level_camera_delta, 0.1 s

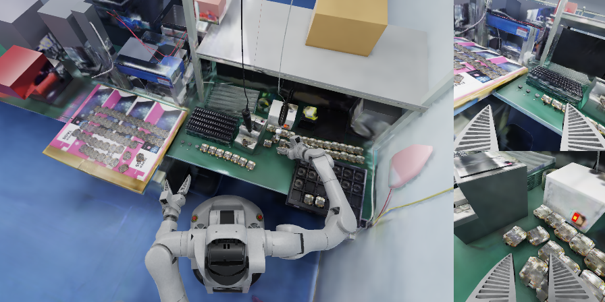R 336 1332 716, -33 74 59, 87 0 49, 60. L -266 1229 464, 0 35 94, 95 -29 11, 119. Camera 1406, 0 89 46, 100 1 0

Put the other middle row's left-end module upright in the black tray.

R492491537501499500501
